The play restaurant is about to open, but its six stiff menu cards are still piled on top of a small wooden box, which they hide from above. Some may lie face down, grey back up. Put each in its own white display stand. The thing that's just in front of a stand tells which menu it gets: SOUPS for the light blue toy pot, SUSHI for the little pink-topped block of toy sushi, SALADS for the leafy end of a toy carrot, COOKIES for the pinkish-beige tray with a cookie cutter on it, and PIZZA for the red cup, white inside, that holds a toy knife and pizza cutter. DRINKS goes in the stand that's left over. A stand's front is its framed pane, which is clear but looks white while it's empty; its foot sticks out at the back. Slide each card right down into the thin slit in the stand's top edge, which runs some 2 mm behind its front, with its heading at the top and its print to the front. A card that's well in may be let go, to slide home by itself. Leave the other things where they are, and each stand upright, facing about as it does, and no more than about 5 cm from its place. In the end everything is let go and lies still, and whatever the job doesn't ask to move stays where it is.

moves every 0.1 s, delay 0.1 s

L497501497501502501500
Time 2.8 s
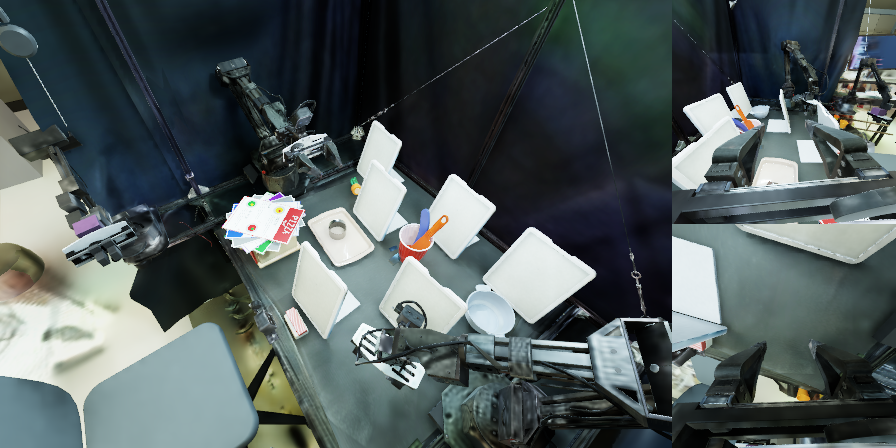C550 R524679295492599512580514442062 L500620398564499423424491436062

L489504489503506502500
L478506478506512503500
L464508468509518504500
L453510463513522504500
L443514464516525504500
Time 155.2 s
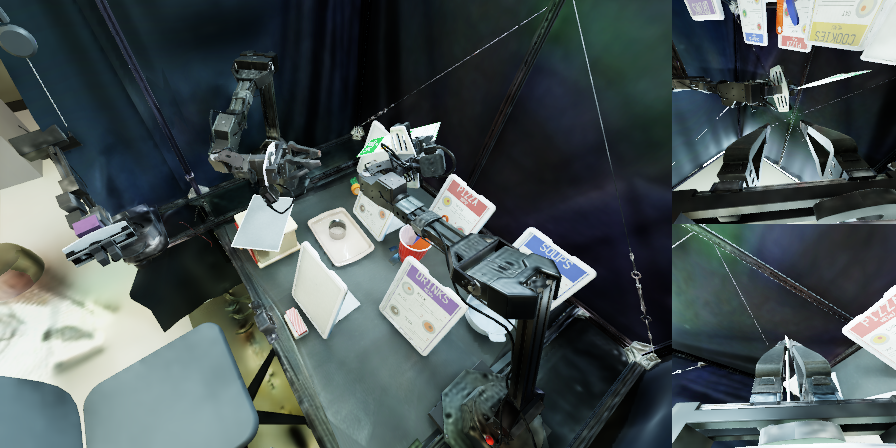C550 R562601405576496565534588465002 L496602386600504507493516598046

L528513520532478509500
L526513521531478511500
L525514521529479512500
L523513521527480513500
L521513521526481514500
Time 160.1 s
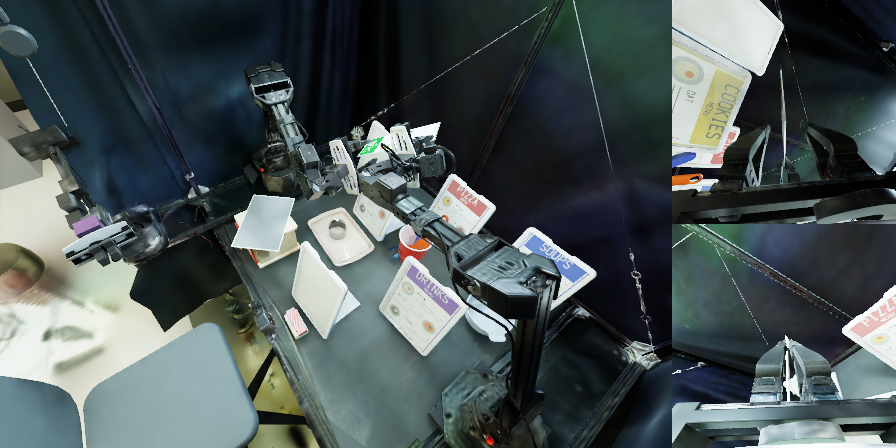C550 R562601405576496565534588466002 L528618419564505577466412534039

L500501499500500500468
L500501500500500500488
hold
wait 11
R500500500500500500540
R501500500500500500540
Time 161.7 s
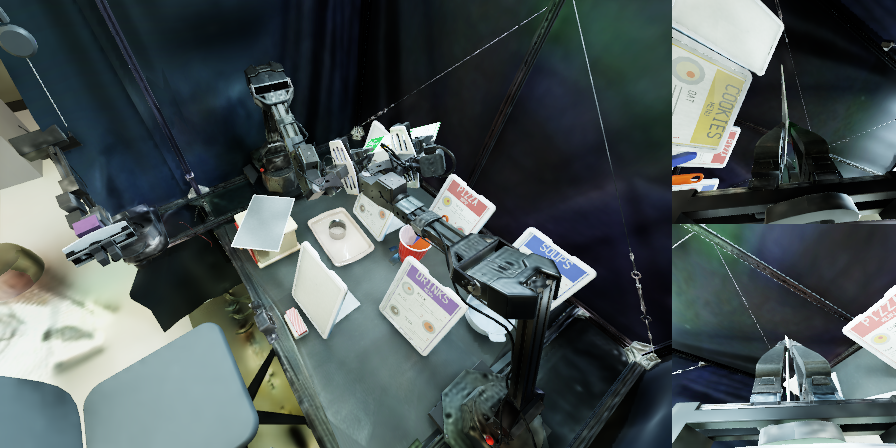C550 R562601405576496565534588466006 L528619419564505577466412534001

R500500500500500500535
R500501500500500500515
R500500500500500500505
hold
hold
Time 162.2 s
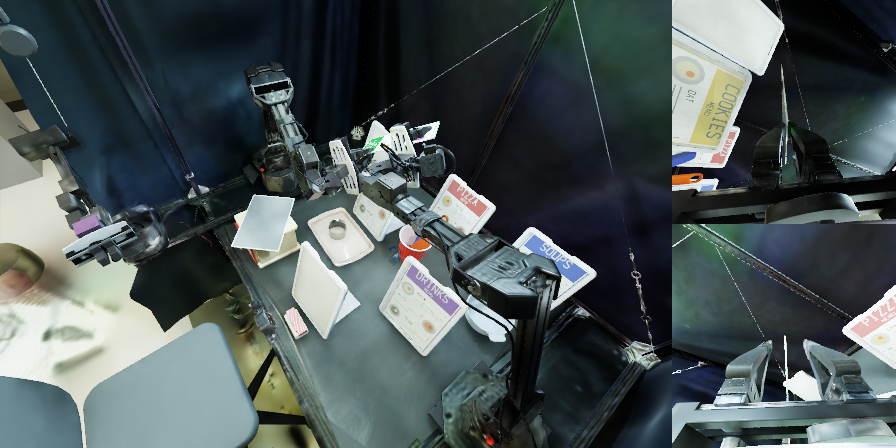C550 R562601405576496565534588466046 L528619419564505577466413534001

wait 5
L506499505
L511499510500499501499
L520498519
L528497527
L526495526
L517495531492494499499
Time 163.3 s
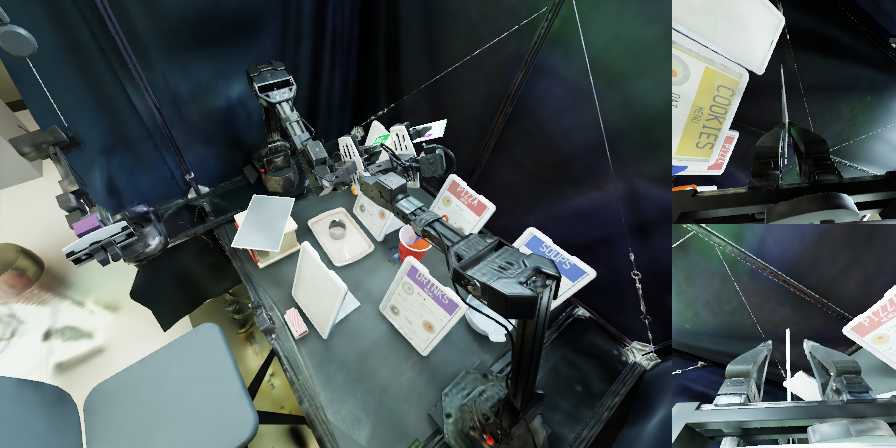C550 R562601405576496565534588466046 L535619424564505577467412533001

L510494535486490498499
L504493537481486497499
L500492534479485497499
L497491528479486496499
L496492524479486496499
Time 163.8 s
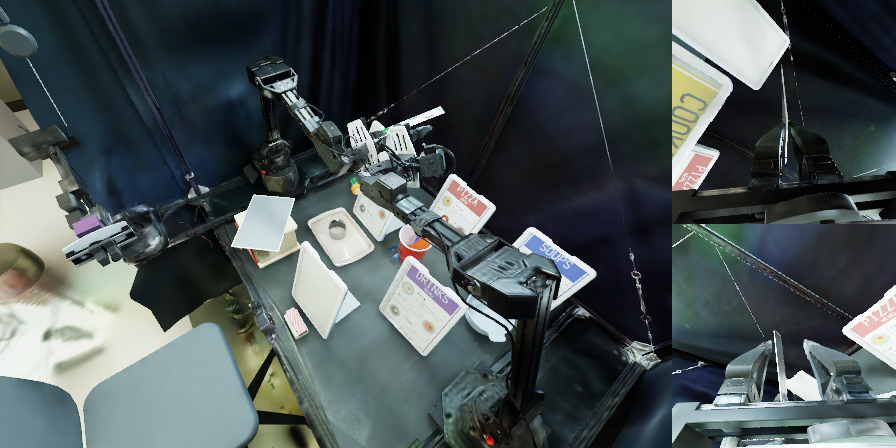C550 R562601405576496565534588466046 L537618438551521584460420544001

L495492522479486495499
L495492520479486495499
L495491519479486495499
L495491517478486494499
L496491514478486494499
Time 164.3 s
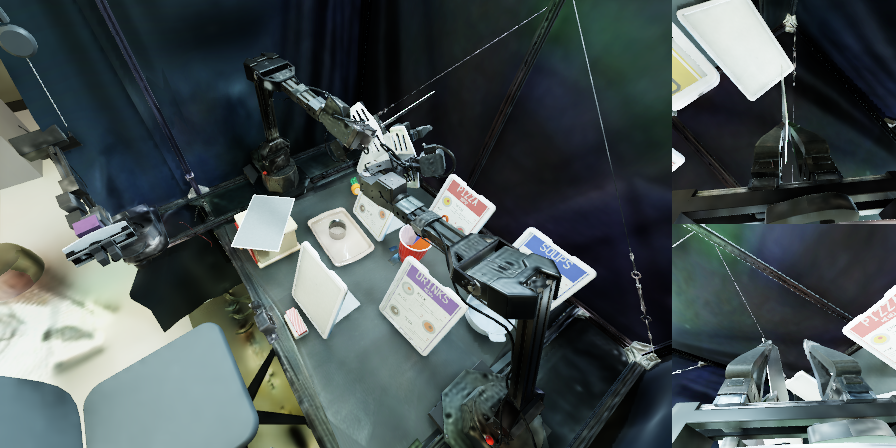C550 R562601405576496565534588466046 L535616447534545582445439557001

L497490512479486493499
L499489511479486493499
L500487510479486492499
L501486511479486491499
L502485511480486490499
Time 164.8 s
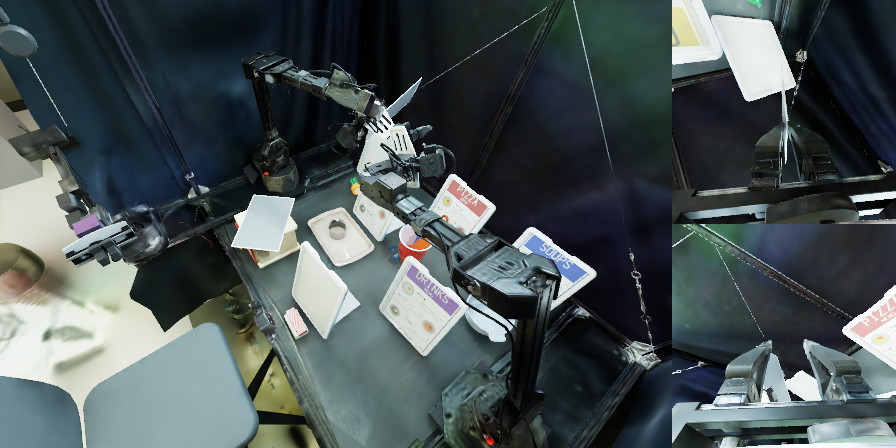C550 R562601405576496565534588466046 L534614451524564573431458559001

L504484510480486490499
L505484510480486490499
L506485510480486490499
L506484510479486489499
L508484509479487489499
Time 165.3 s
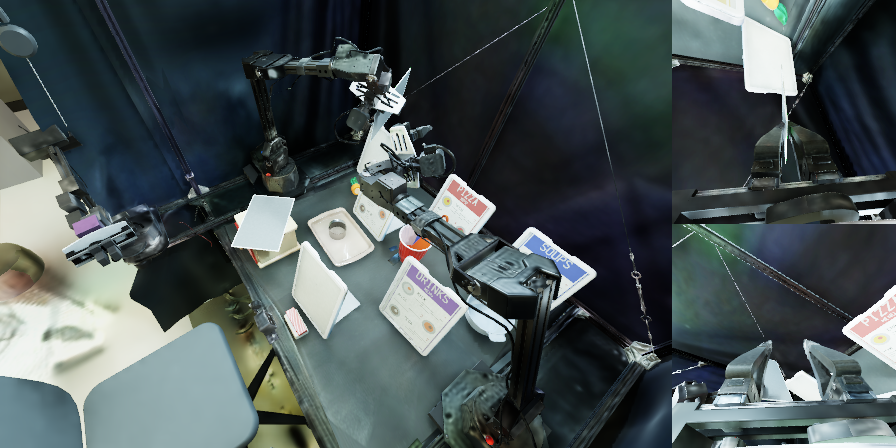C550 R562601405576496565534588466046 L536610455519579558416483552001

L508484508480487489499
L509485507480487490499
L509486507479487491499
L510487507479486491499
L511489507479486492499
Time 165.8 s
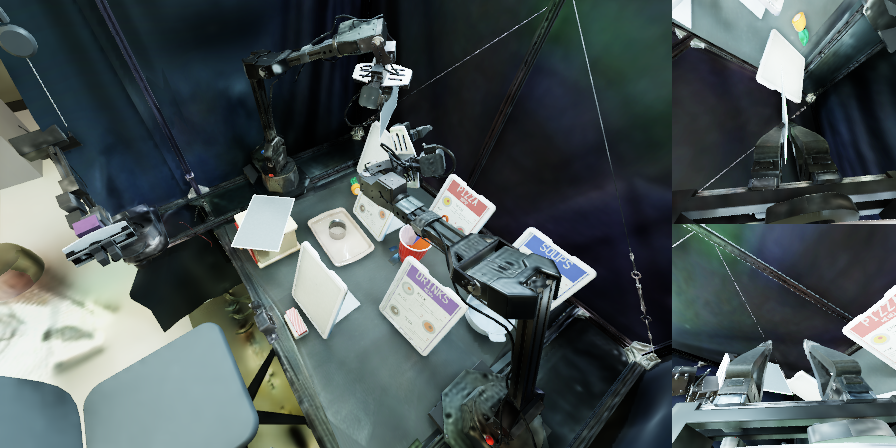C550 R562601405576496565534588466046 L539604458520592534406508534001

L512491505479487493499
L512491505479487493499
L511490506479486494499
L512490505479487494499
L512490505479487495499
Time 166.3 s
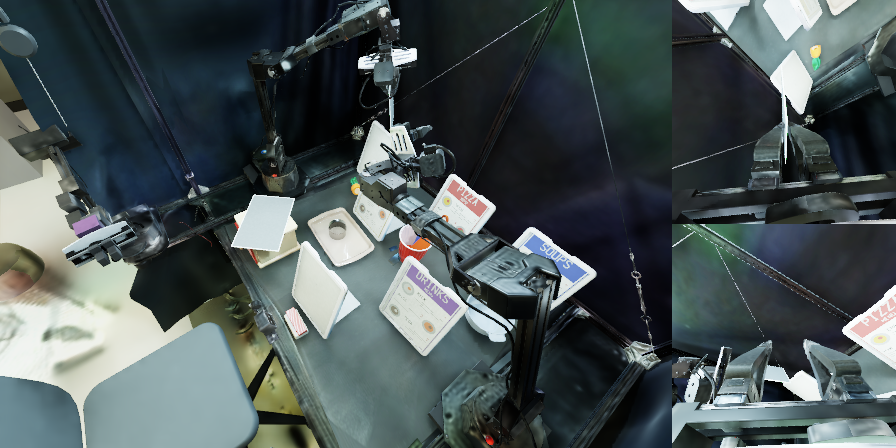C550 R562601405576496565534588466046 L542602461522597513403520513001

L512489505478487495499
L511489506478488495499
L511488507478488495499
L511487507478489495499
L511486506477489496499
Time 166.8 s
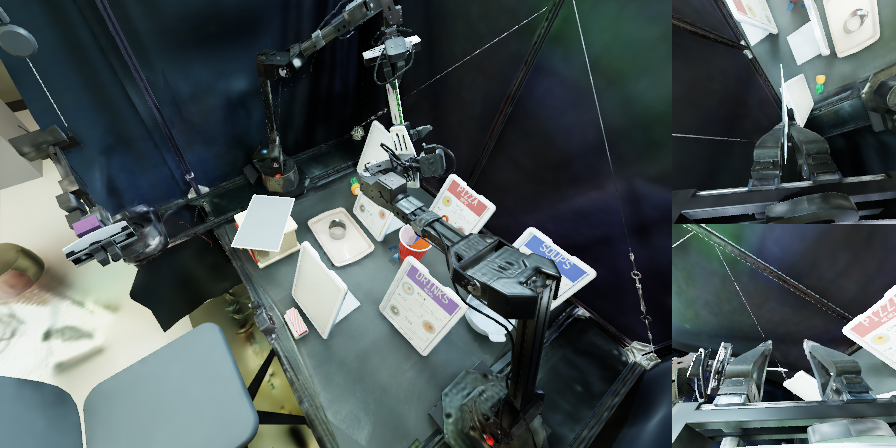C550 R562601405576496565534588466046 L546599464526596488404524488001

L511485507477490496499
L511484508477490496499
L510482508477491496499
L509482509476491496499
L508481511476492496499
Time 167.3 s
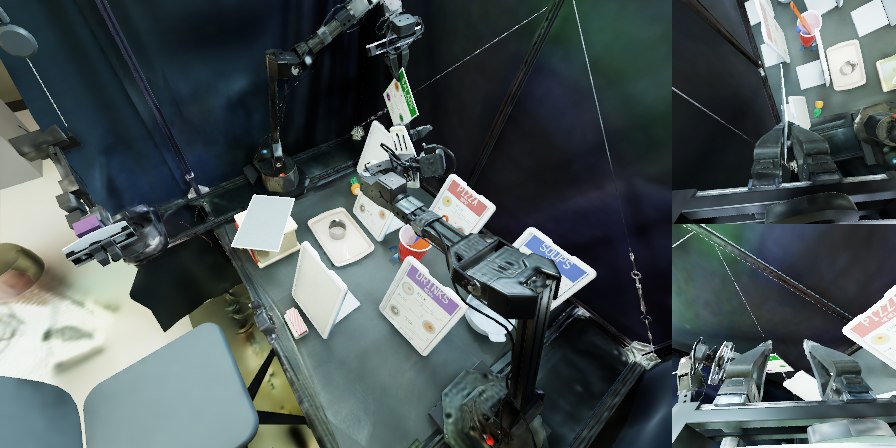C550 R562601405576496565534588466046 L551594468532586459408517465001

L507479512476493495499
L505478513476494496499
L504479514476495496499
L501480515476496497499
L498482516475497498499
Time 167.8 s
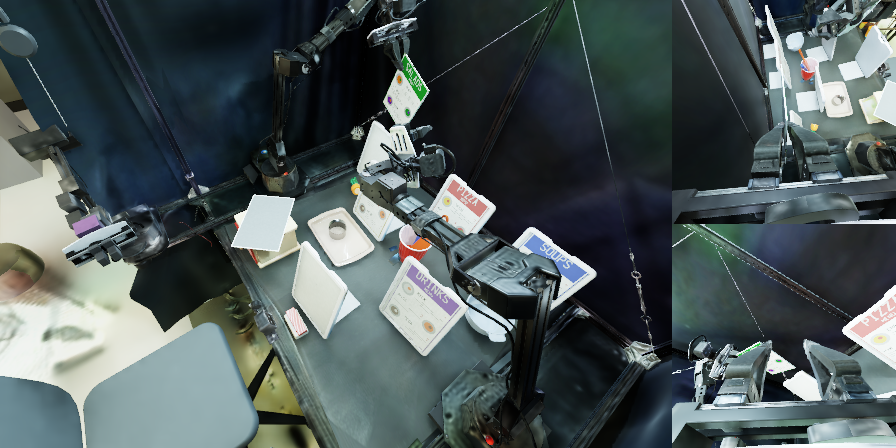C550 R562601405576496565534588466046 L553589474537569438412506453001

L494488515477498501499
L492493513479500502499
L493497509484500502499
L496500505489500501499
L498502502493500500499
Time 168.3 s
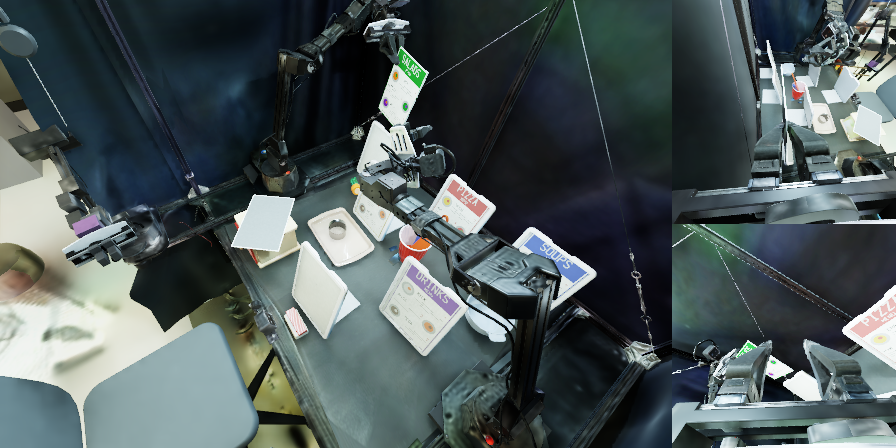C550 R562601405576496565534588466046 L550587480536551422413488452001

L499503500496500499499
L499502500497500498499
L499500501497499497499
L498499501498499497499
L498495500499499497499
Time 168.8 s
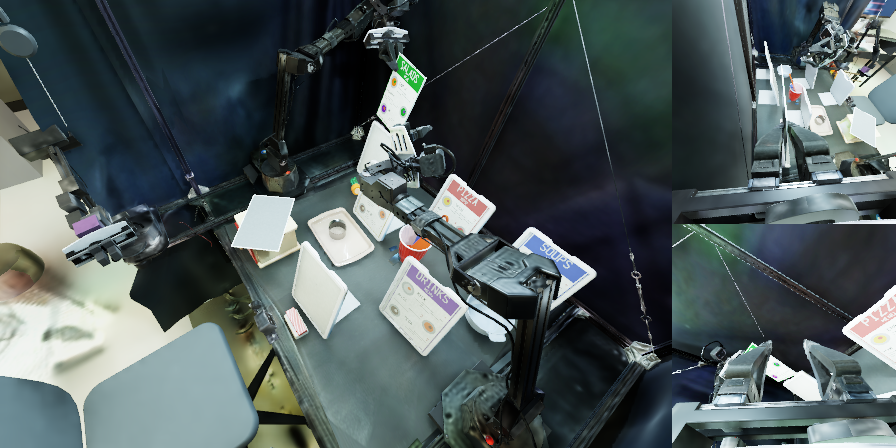C550 R562601405576496565534588466046 L550592481534548419413484454001

L498492499499499497499
L498490499499499496499
L498489499499499496499
L498488499500499496499
L497488498500499496499
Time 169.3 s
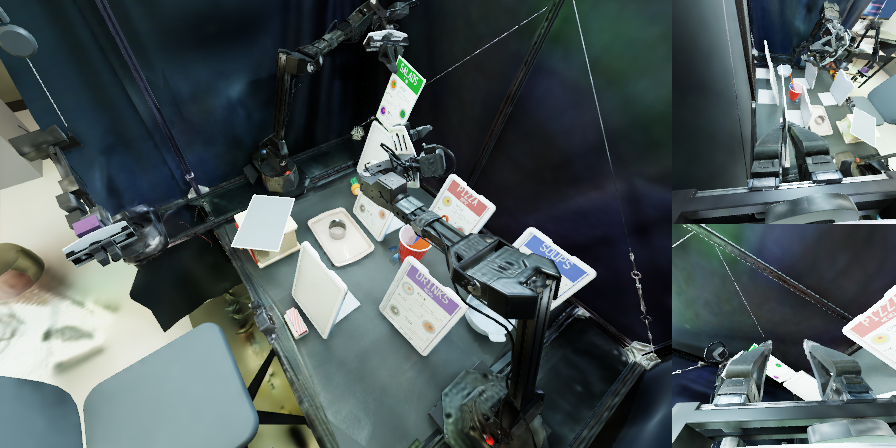C550 R562601405576496565534588466046 L550594481534548419413483454001

L498490498500499497499
L499494500
L500498500
hold
hold
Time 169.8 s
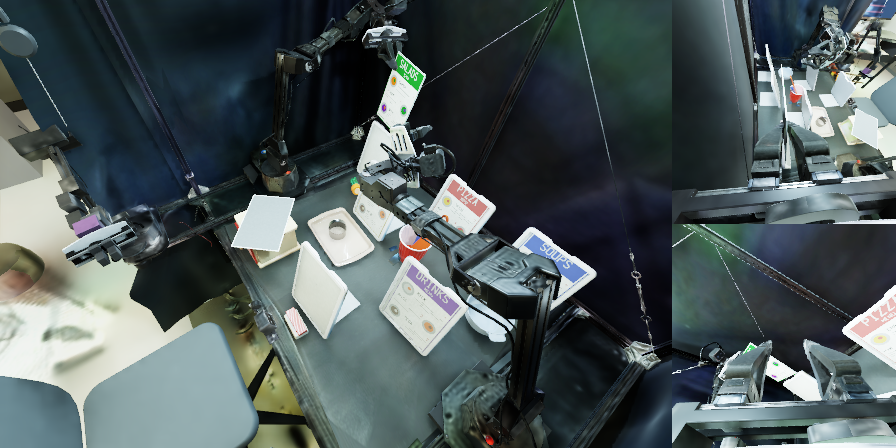C550 R562601405576496565534588466046 L550591481536547419413485453001

hold
L499501499
L499503498500501499499
L499504499
L499504500
L499504500
L499504500
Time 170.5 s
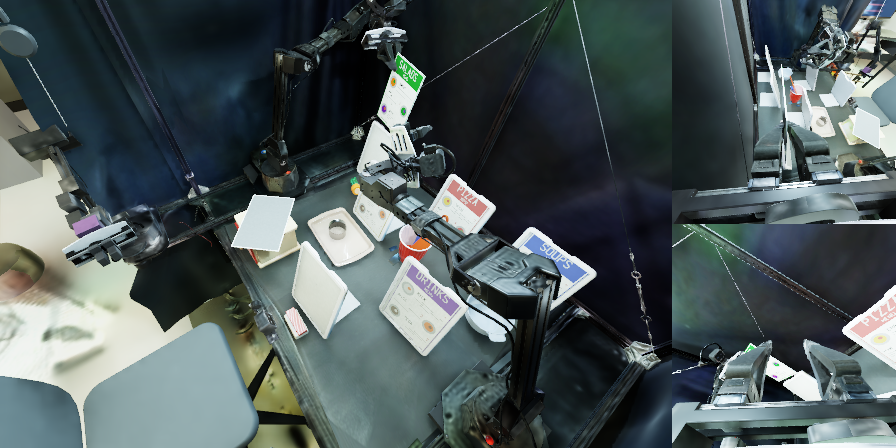C550 R562601405576496565534588466046 L549592480536546419412487454001

L500504500
L500505500
L500505500
L499506500
L499506500
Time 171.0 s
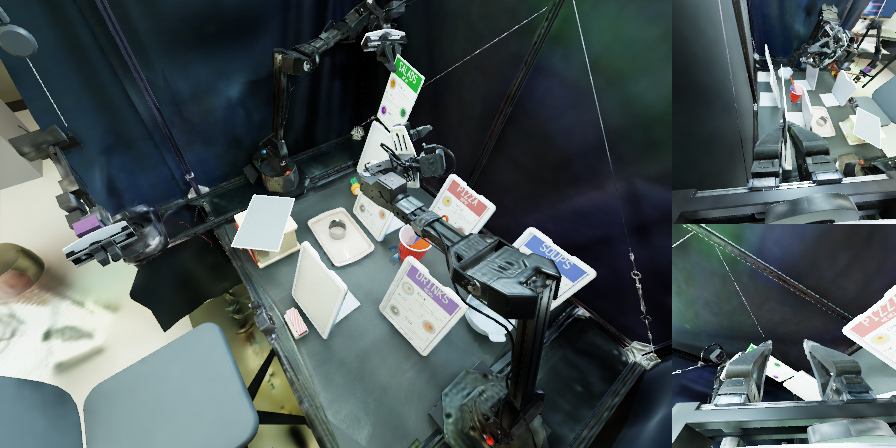C550 R562601405576496565534588466046 L549593480536546419412487453001

L499507500
L499505500
L499503500
L500502500
L500502501
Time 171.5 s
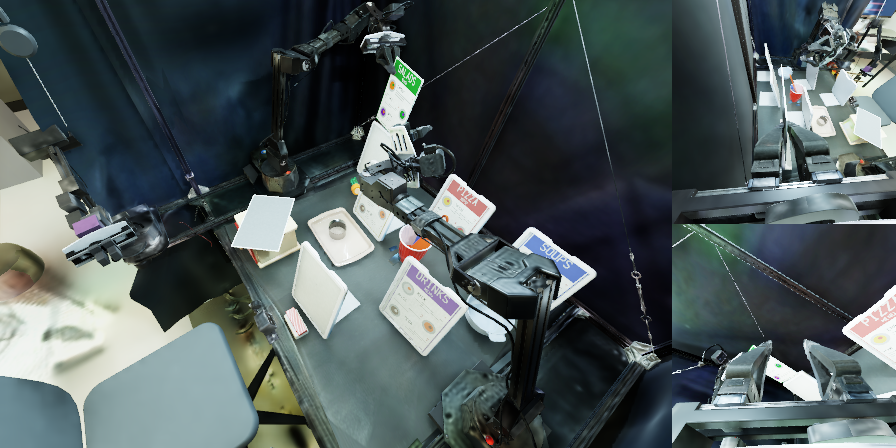C550 R562601405576496565534588466046 L549594480536546419413487453001

L500502501
L500502501
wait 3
L500506503496500501499
L500511507493500501499
L499514511491499501499
L500516513489498501499
L500517511490498501499
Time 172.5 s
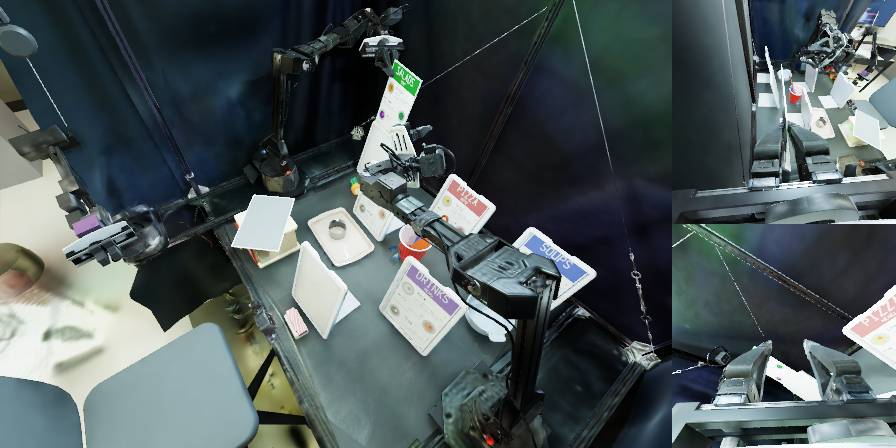C550 R562601405576496565534588466046 L548597482537541416413483454001

L500519509491499501499
L500528504493500503499
L499537500495500505499
L497542498496500505499
L494545496498500504499
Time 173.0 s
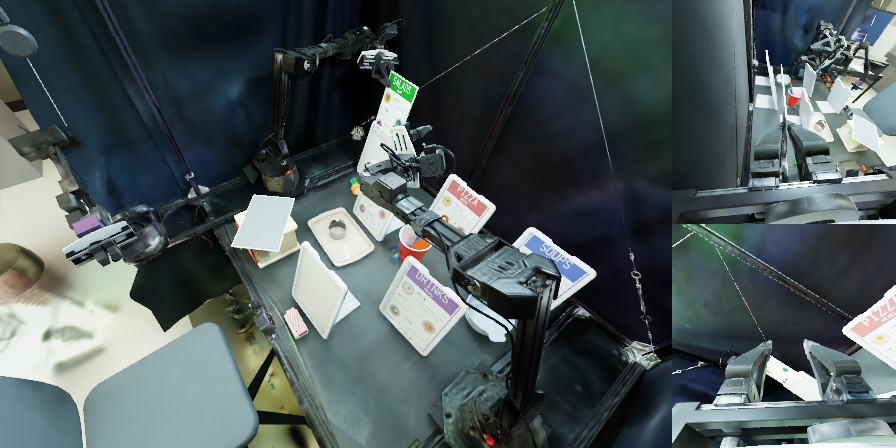C550 R562601405576496565534588466046 L547607485537533413414476454001

L494543495499501504499
L493541494
L492541493
L493535494
L495525496
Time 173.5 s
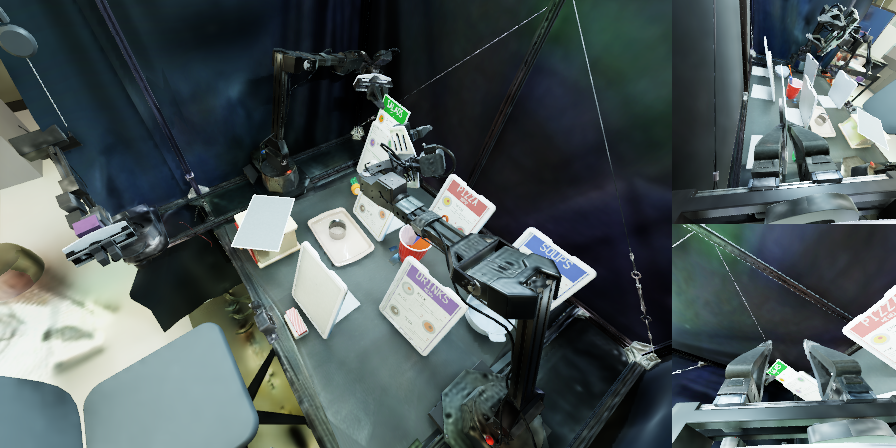C550 R562601405576496565534588466046 L544625483536533413415473455001

L496518497
L498511498499500500535
L499505500499500500535
L500503500499500500525
L500503500499500501506
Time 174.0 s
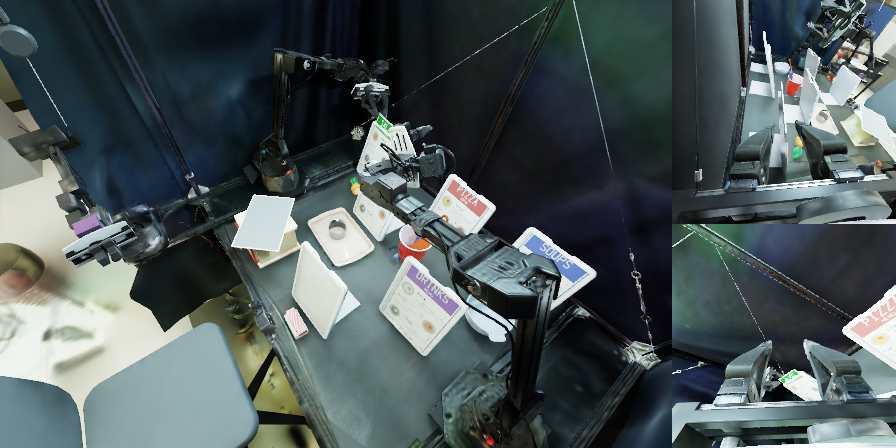C550 R562601405576496565534588466046 L543631482536533413415473455032

hold
hold
hold
hold
hold
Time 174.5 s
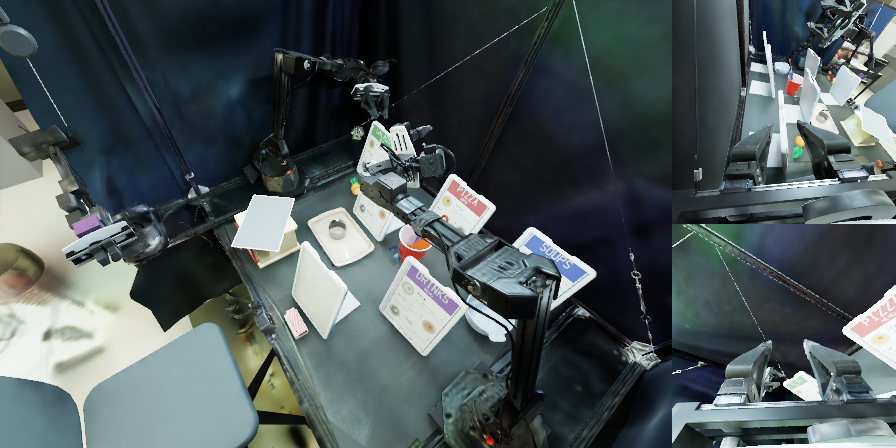C550 R562601405576496565534588466046 L543631482536533413415473455035

L500493500
L500486500
L500475500
L501466501
L500460500502500498493
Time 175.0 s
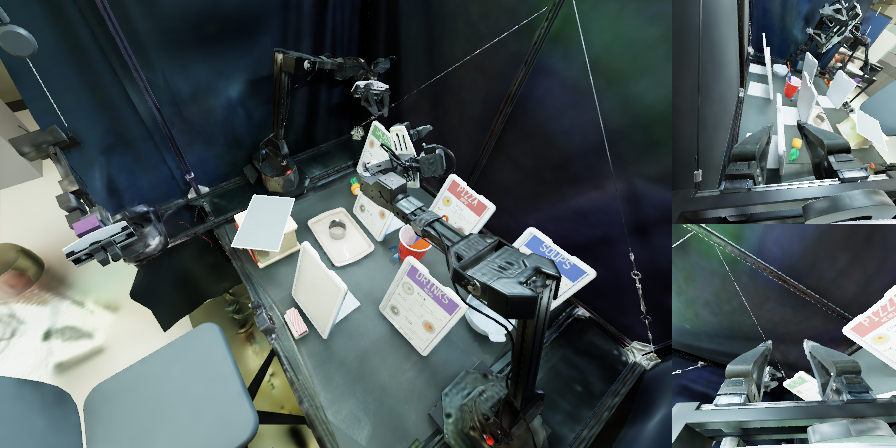C550 R562601405576496565534588466046 L543628482535532412416469455035

L499458499503501498493
L491471486501504503495
L484484472500508509500
L485493472500508509500
L483501468499509510500
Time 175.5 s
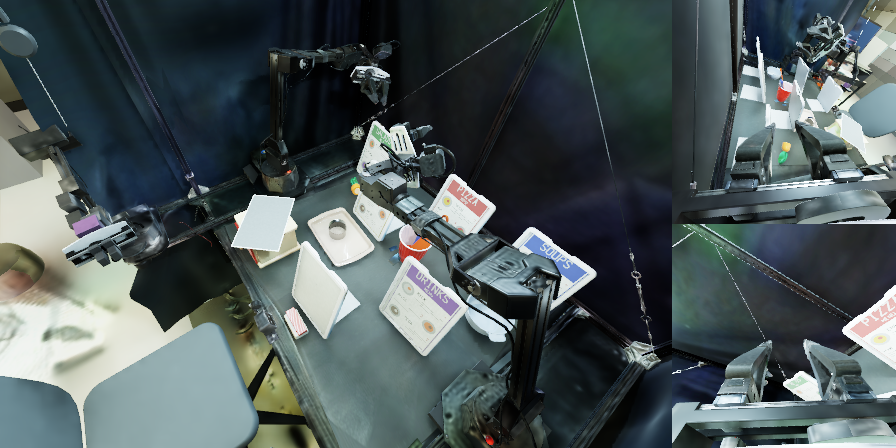C550 R562601405576496565534588466046 L540617478529533410417463459028

L480507467499510511500
L479508468499509510500
L477509467499510510500
L475510467500510511500
L475511468500511511500
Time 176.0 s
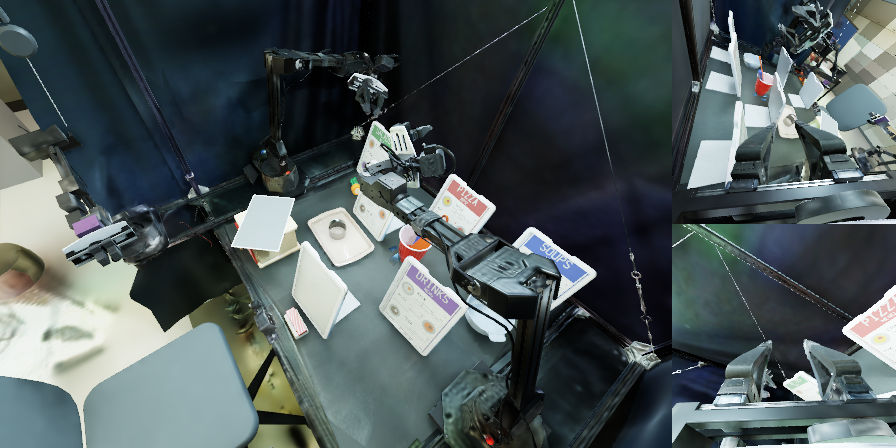C550 R562601405576496565534588466046 L530622464510533406420446472028

L473511468500511511500
L471512469499511511500
L472512471500511510500
L471513471499511511500
L470515472499511512500
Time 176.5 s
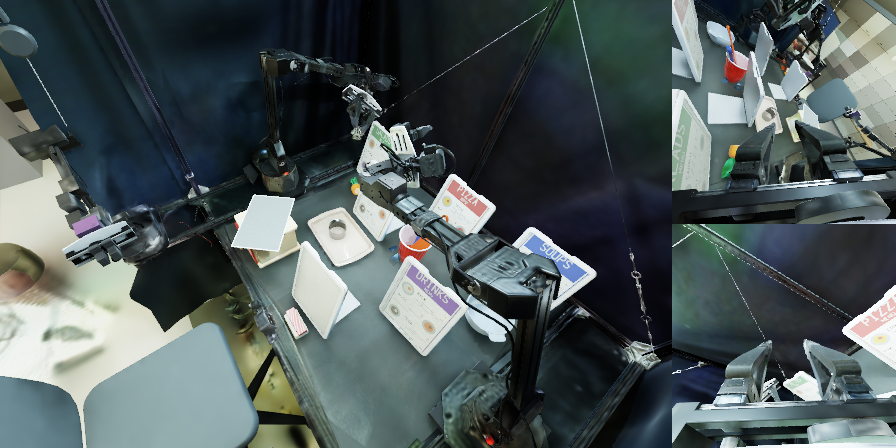C550 R562601405576496565534588466046 L520627453492532405427434484028

L471515475499511512500
L470516476499511512500
L468516477499511512500
L471514479499510511500
L469514479499510512500
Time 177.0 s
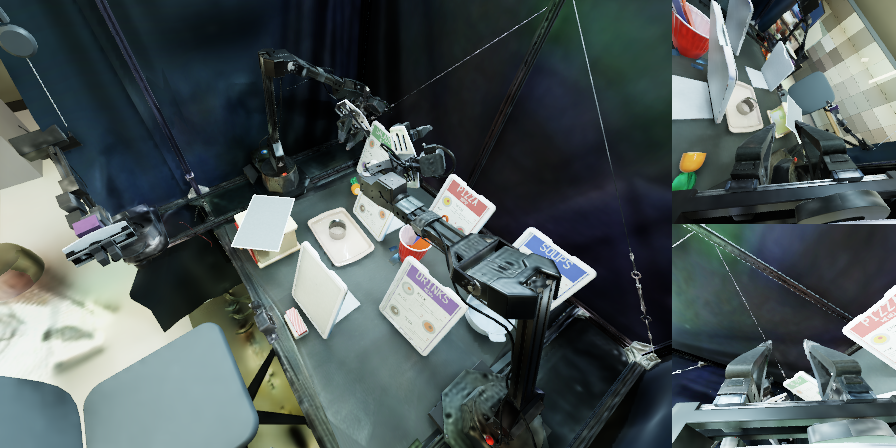C550 R562601405576496565534588466046 L507634443473526407439421496028

L467515479499510514500
L470513482500509512500
L469513482500509513500
L466514482500510514500
L469512484500509513500
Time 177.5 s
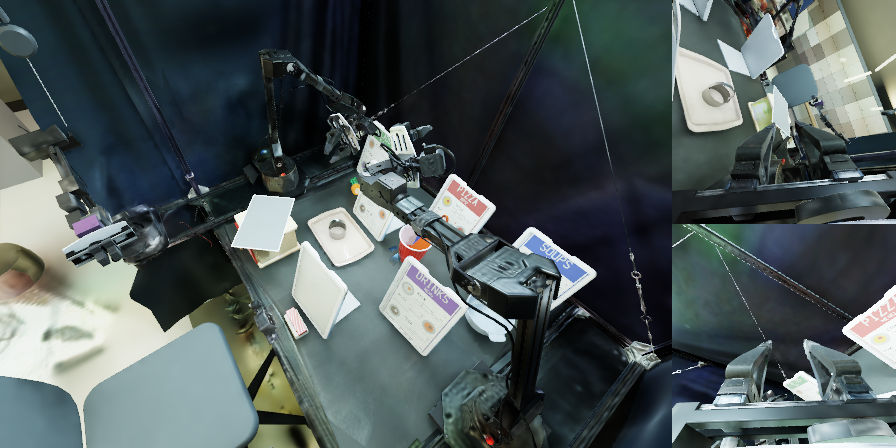C550 R562601405576496565534588466046 L495640434458518411455411504028

L468512484501509515500
L466513483502509517500
L472511486502508514500
L474510486502508513500
L476510486503507513500
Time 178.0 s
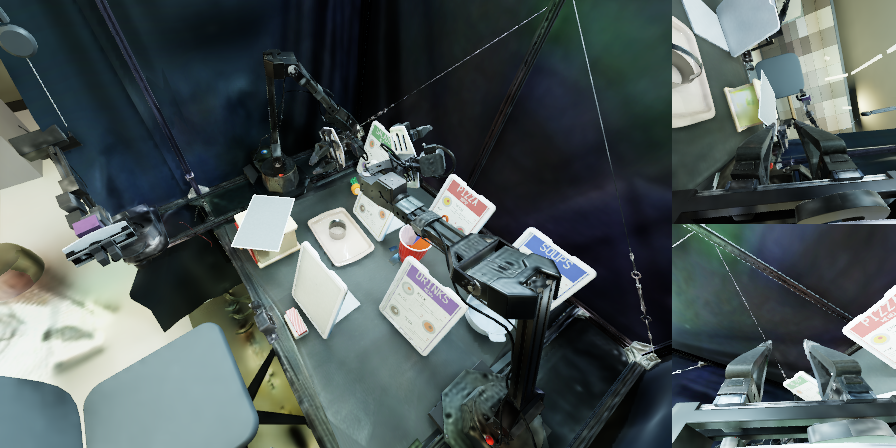C550 R562601405576496565534588466046 L482644427445509417475403506028

L476509486503508513500
L483506491502506509500
L486505492502505507500
L488506492502504507500
L488506492502504507500
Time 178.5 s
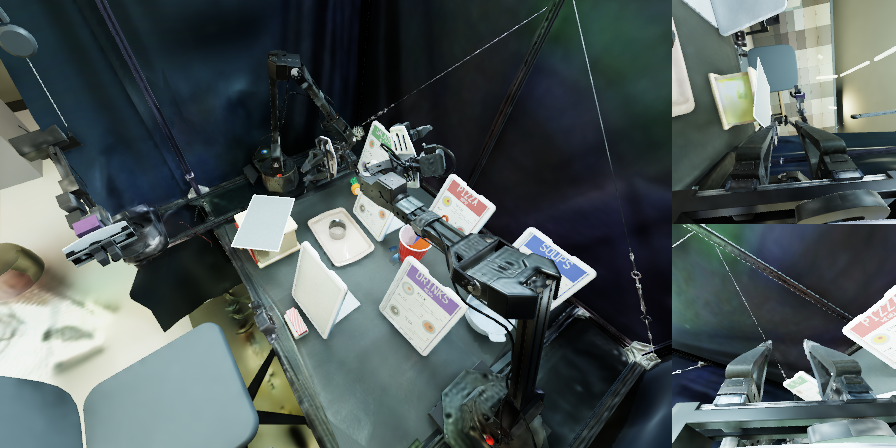C550 R562601405576496565534588466046 L475648422439504421489401503028

L489505493502504507500
L490503494502504506500
L490504494502504505500
L490504495502504505500
L490503495502503505500
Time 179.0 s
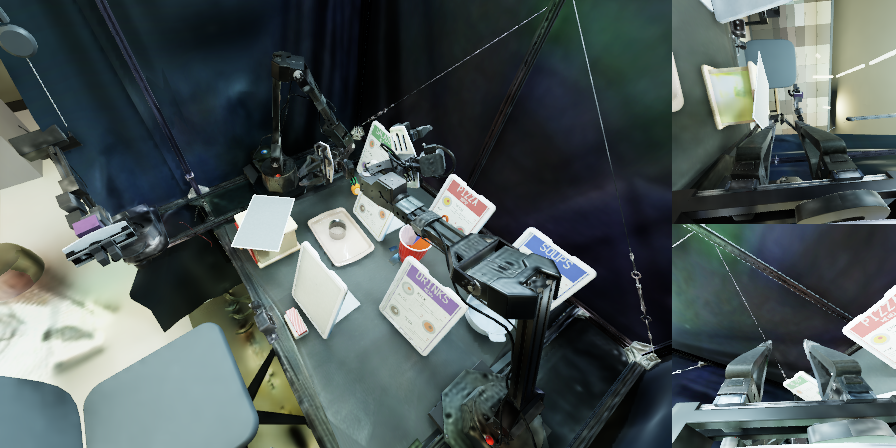C550 R562601405576496565534588466046 L473649420436502423495400501028

L492503497501503504500
L494502499500502503500
L496501500
L496500500
L496501500
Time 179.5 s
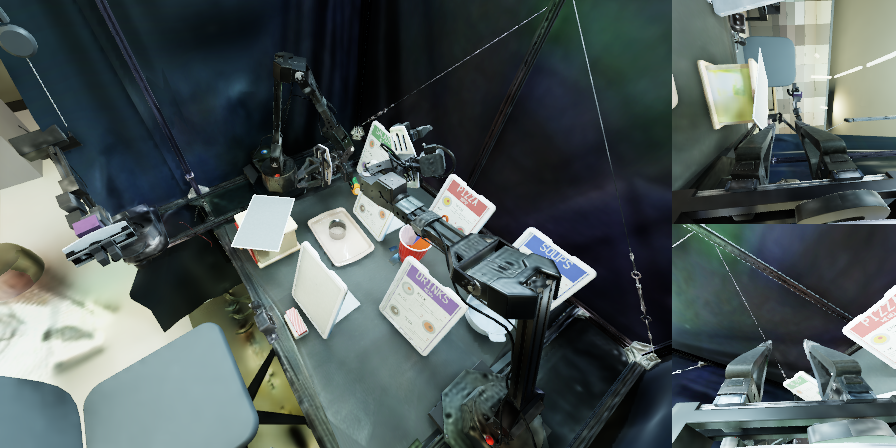C550 R562601405576496565534588466046 L471650419435501424499400500028

L496501500
L496500500
L497500500
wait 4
L499509500
L499518500
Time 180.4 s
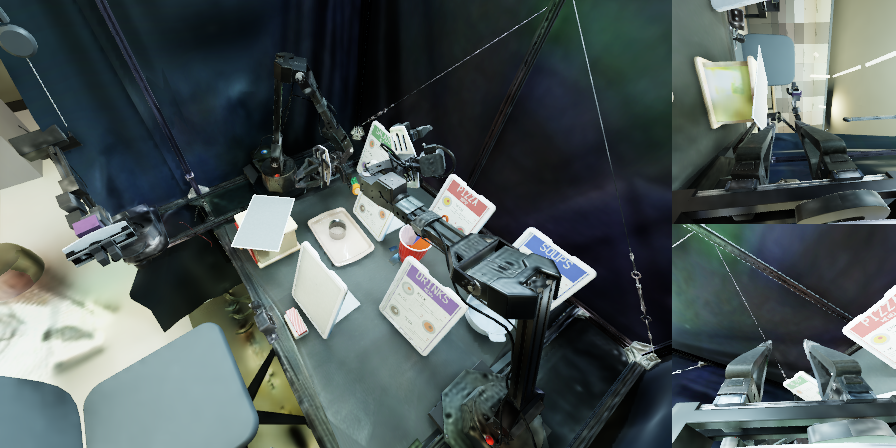C550 R562601405576496565534588466046 L470650419434500425500400500028

L499523499
L498524499
L497523498
L496522497
L493516494
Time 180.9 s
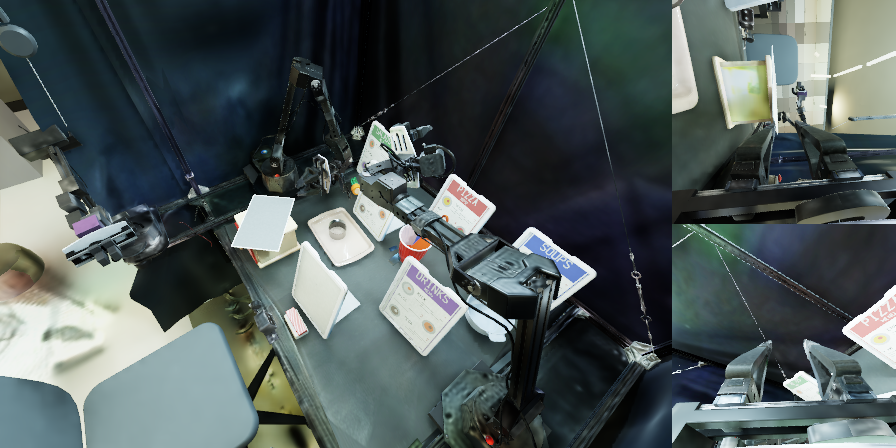C550 R562601405576496565534588466046 L469661418434500425500400500028

L491510491
L490504489
L490502489
L491500491
L493500493
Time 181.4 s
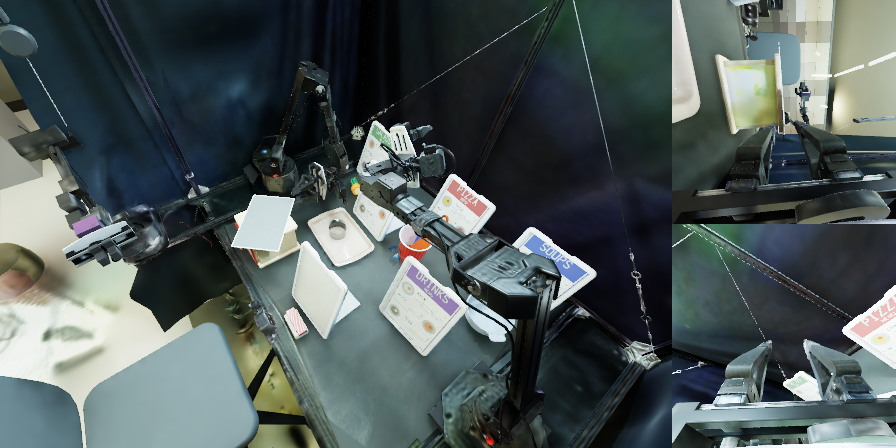C550 R562601405576496565534588466046 L466663414434500425500400500028

L495500494
L495500494
L494499494
L494499494
L496499496
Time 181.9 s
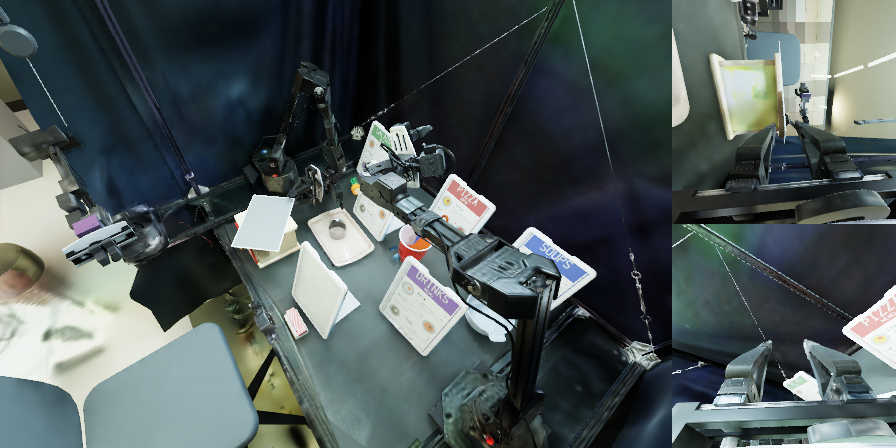C550 R562601405576496565534588466046 L463663411434500425501400500028

L499499499
L500500500
hold
L500499500500501499472
L500499500500500499472
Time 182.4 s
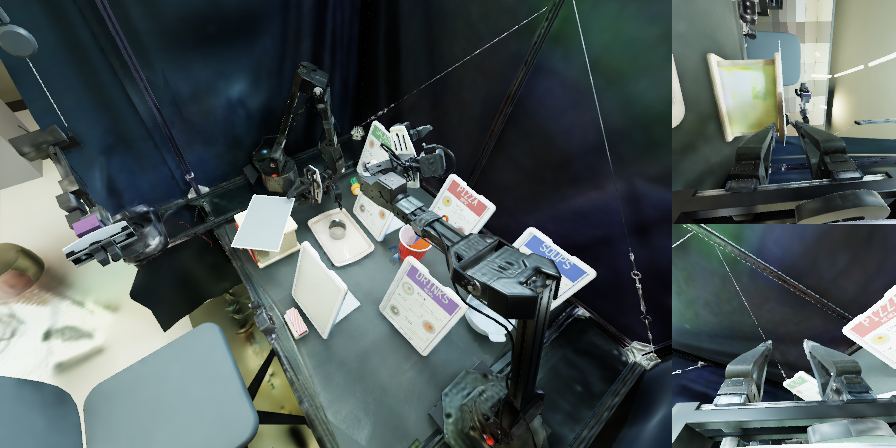C550 R562601405576496565534588466046 L463663411434500425500400500022

L500499500500500500485
hold
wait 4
L500496500
L500493500
L500483500
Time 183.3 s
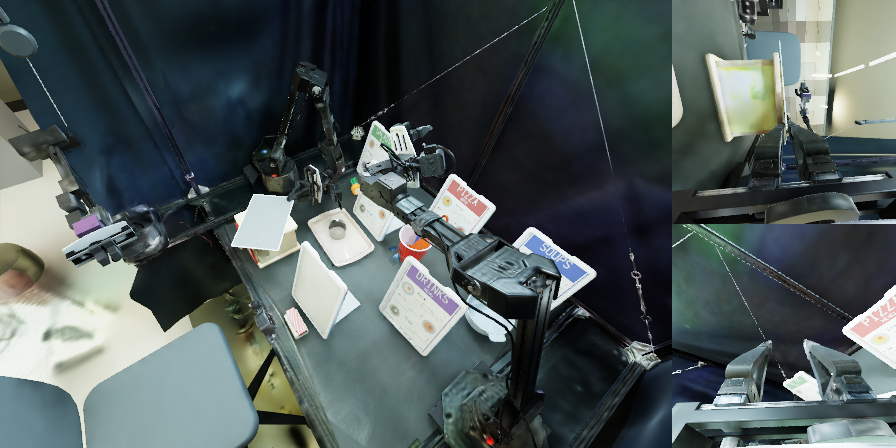C550 R562601405576496565534588466046 L463662411433500425500400500001

L499474500
L500468500
L500466500
L500478500
L500490499
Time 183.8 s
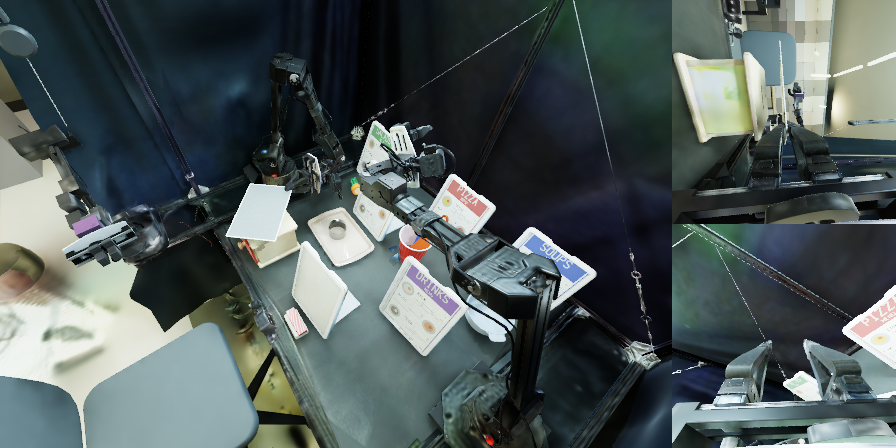C550 R562601405576496565534588466046 L462651411433500426500400500001

L501498499
hold
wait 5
L501499499499502497499
L503495495496506489499
L505487488490513478499
